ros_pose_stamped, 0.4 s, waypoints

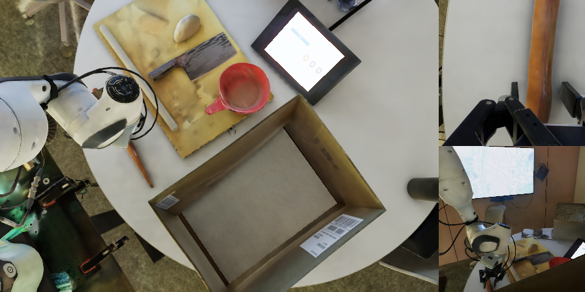R 408 195 20, -29 2 -96, 96 3 -29, 51. Camera 555 -66 933, 11 7 -99, 85 -53 5
pose: {position: {x: 0.4079, y: 0.1954, z: 0.0201}, orientation: {x: -0.690, y: -0.708, z: 0.097, w: 0.112}}
gripper: {position: 0.0507}

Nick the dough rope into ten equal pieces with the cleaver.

pose: {position: {x: 0.4398, y: 0.2010, z: 0.0881}, orientation: {x: -0.643, y: -0.758, z: 0.070, w: 0.085}}
gripper: {position: 0.0502}
